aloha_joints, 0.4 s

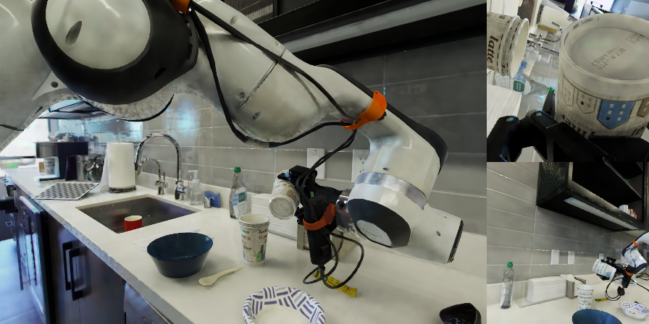R joints -29 42 -5 -86 80 69 -56, 643 -79 223, 18 98 5, -30 0 95, 77. Camera 110 -428 358, 74 67 -10, 67 -74 -1
[-0.501, 0.738, -0.085, -1.492, 1.404, 1.199, -0.986, 0.92]

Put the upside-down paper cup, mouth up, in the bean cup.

[-0.497, 0.790, 0.083, -1.575, 1.565, 1.150, -1.991, 0.92]
